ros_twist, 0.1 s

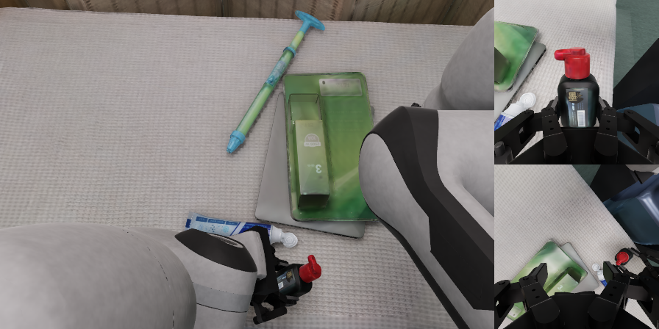R 352 -171 262, -4 1 -100, -78 62 3, 74. L 257 -26 76, 11 -65 -75, -97 -24 7, 45. Camera 103 26 840, 44 4 -90, 9 -100 0

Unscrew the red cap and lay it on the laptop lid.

right_twist: {linear: {x: -0.085, y: 0.115, z: -0.033}, angular: {x: 0.00, y: -0.01, z: -0.34}}
right_gripper: {position: 0.074}
left_twist: {linear: {x: -0.001, y: -0.018, z: -0.008}, angular: {x: -0.44, y: -0.15, z: -0.08}}
left_gripper: {position: 0.005}
